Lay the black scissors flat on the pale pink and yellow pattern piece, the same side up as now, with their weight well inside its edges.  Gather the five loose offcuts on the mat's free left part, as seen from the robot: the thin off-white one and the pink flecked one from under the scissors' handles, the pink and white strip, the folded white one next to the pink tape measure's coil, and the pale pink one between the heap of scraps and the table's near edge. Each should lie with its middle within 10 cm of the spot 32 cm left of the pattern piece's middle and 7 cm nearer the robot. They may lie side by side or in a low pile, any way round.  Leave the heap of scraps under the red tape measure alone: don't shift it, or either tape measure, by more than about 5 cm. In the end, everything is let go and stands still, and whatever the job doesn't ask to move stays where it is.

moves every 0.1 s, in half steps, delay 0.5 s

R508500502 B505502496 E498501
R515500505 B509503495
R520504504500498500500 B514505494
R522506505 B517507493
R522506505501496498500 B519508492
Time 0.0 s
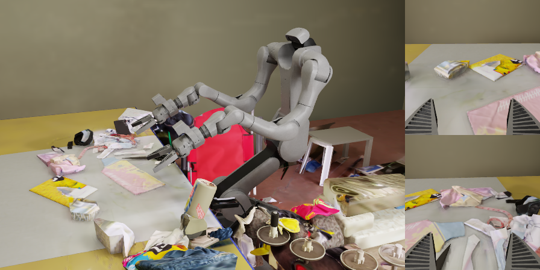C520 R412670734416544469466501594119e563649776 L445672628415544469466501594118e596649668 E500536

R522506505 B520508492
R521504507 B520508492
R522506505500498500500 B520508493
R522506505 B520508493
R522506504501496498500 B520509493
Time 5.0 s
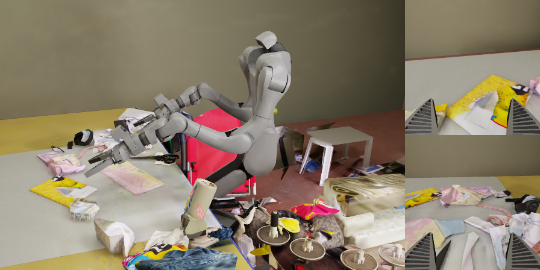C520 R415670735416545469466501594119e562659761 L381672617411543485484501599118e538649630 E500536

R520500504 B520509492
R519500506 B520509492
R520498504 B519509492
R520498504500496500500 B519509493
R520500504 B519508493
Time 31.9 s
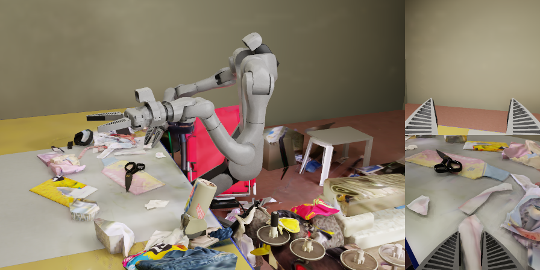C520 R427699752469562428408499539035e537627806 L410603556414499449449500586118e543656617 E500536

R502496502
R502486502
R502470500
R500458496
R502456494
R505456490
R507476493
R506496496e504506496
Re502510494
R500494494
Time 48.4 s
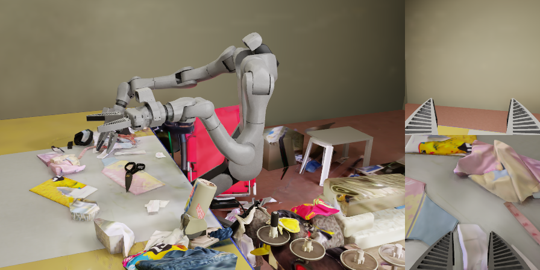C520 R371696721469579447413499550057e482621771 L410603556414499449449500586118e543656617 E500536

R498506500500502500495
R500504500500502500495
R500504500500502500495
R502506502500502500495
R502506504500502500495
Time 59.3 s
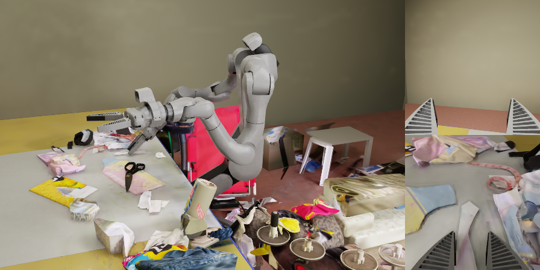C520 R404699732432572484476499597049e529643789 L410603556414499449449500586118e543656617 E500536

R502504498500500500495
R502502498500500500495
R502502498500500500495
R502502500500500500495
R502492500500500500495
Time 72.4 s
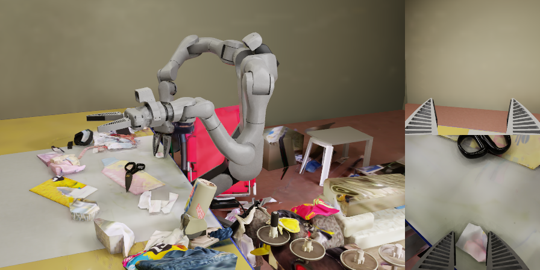C520 R446700720489597479412500548051e490583800 L410603556414499449449500586118e543656617 E500536

R500500502500500500495
R500500502500500500495
R500500500500500500508
R500490500
R500482500
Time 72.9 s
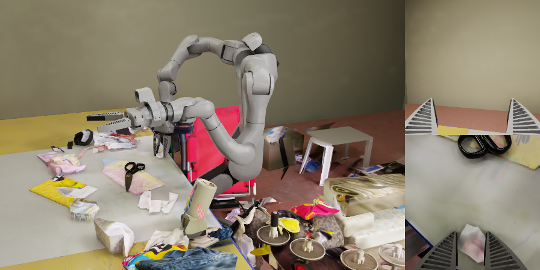C520 R446700720489597479412500547045e490583800 L410603556414499449449500586118e543656617 E500536

R500466500
R498456498
R496452494
R497452492
R494470496
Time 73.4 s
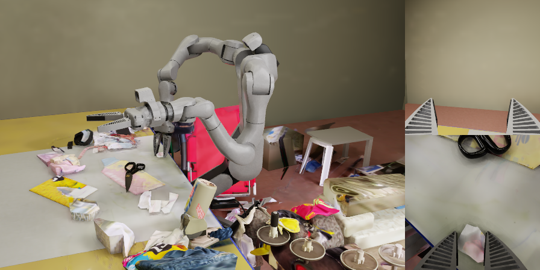C520 R446699720489597479412500548044e490582800 L410603556414499449449500586118e543656617 E500536

R494486500
R498496500
R498496500
hold
hold
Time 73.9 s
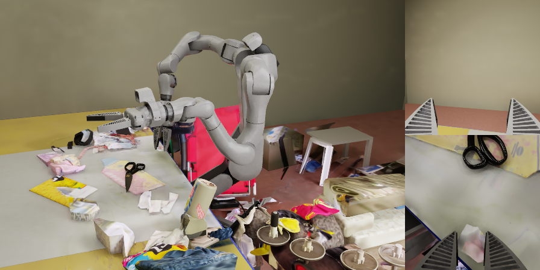C520 R446690719489597478412501548044e490579801 L410603556414499449449500586118e543656617 E500536

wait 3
R502500474500496500500
R506498448498492502500
R509500410496488502500
R515502385496484500500
R518504373496480500500
R518504369496480502500
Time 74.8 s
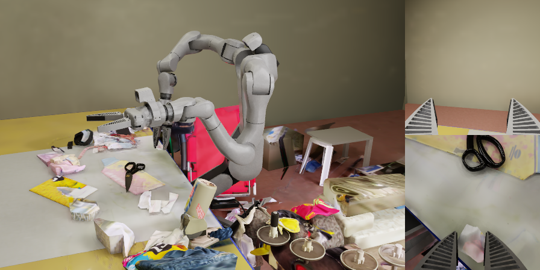C520 R446689717489597479412500547044e488578798 L410603556414499449449500586118e543656617 E500536

R521504367496482502500
R521504367496480500500
R521502367496480500500
R523502365494480500500
R525504366494480500500
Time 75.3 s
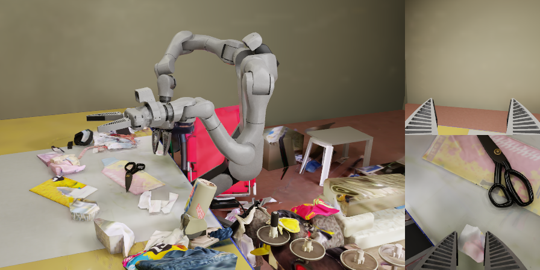C520 R449687690491596474406500534044e476577783 L410603556414499449449500586118e543656617 E500536

R523504367496482500500
R523502367496482500500
R522504369496480502500
R524504370496480502500
R527502368496480500500
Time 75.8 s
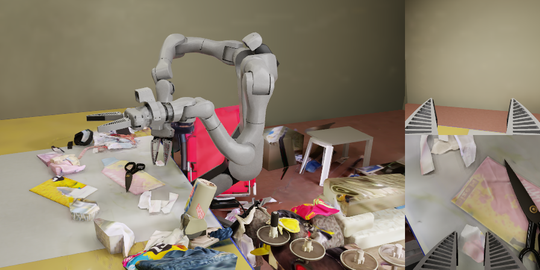C520 R452687657494595469402500519044e467578757 L410603556414499449449500586118e543656617 E500536

R524510379496480500500
R521516391496482500500
R518540429498490500500
R513562465
R509556489500498500495
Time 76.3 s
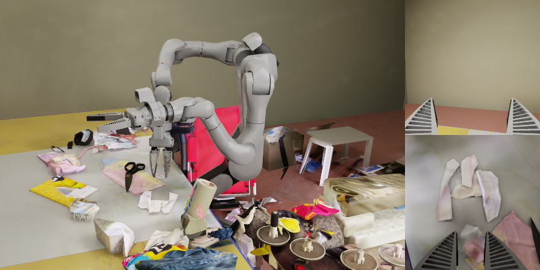C520 R456686621500593464400500501044e468583729 L410603556414499449449500586118e543656617 E500536

R508538495500498498495
R504522498500500498518e506530498
R502514498500500500521e504526502
R504510502500500498512
R500506502
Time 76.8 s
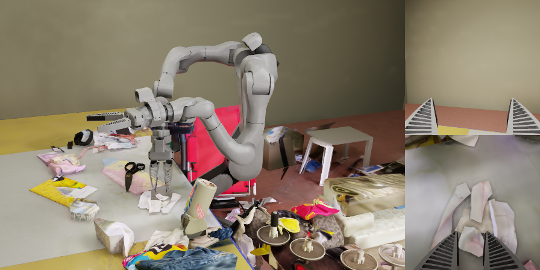C520 R459695609501593463400500495038e473589715 L410603556414499449449500586118e543656617 E500536

hold
hold
hold
hold
hold
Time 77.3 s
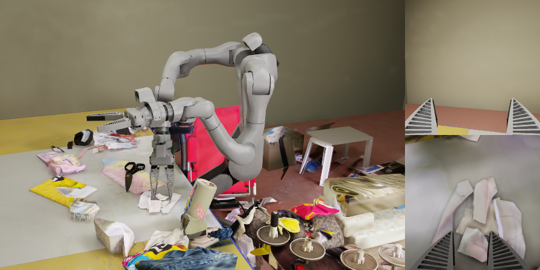C520 R459697609502593463400500494056e474592715 L410603556414499449449500586118e543656617 E500536

R500476502
R500452504
R496432524492500501514
R493424544486500503514
R487426567480502500526
R488430579474502500521
R488444573476502498522
R485454557480502500514
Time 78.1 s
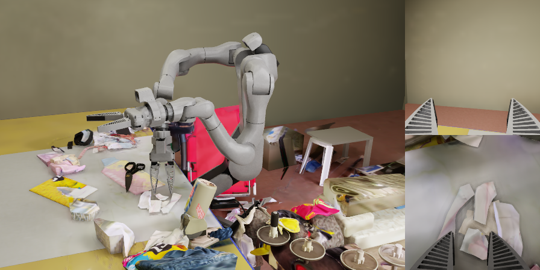C520 R460689610503592461400500494062e472589722 L410603556414499449449500586118e543656617 E500536

R492474529490502501507
R497492512
hold
hold
hold
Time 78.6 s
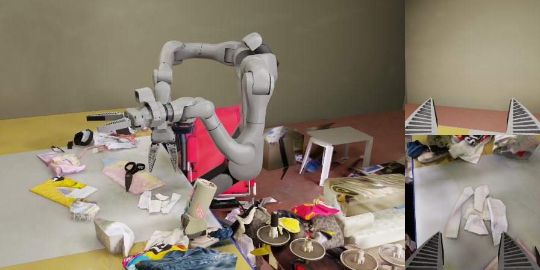C520 R459674626503582443400500494098e465585749 L410603556414499449449500586118e543656617 E500536

hold
hold
hold
hold
hold
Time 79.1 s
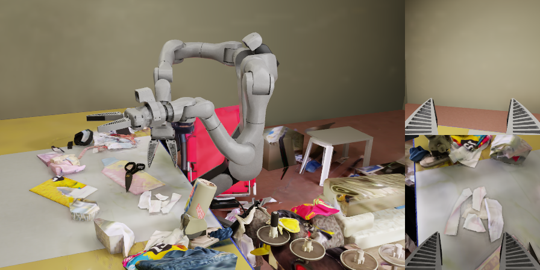C520 R458673627502582443400499495099e466584754 L410603556414499449449500586118e543656617 E500536

hold
hold
hold
hold
hold
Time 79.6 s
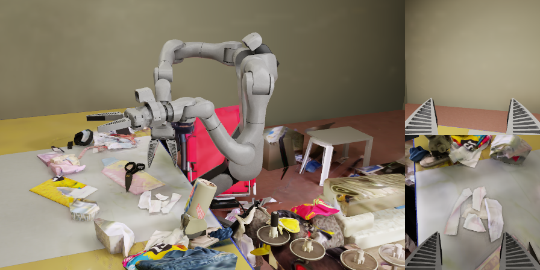C520 R458673627502582443400499495099e466584754 L410603556414499449449500586118e543656617 E500536

hold
hold
hold
hold
hold
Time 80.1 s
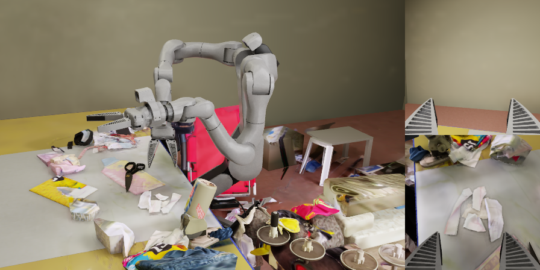C520 R458673627502582443400499495099e466584754 L410603556414499449449500586118e543656617 E500536

done
